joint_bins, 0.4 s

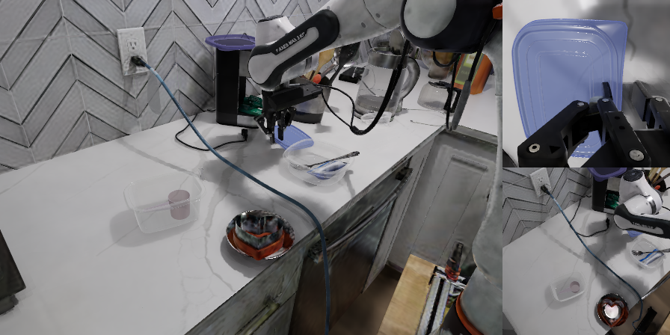R joints -23 25 2 -99 -11 124 9, 603 -272 17, -7 -14 -99, 41 90 -16, 27. Camera 143 513 470, 48 -70 -53, -80 -60 5

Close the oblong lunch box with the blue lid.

128 128 128 127 128 129 128 70
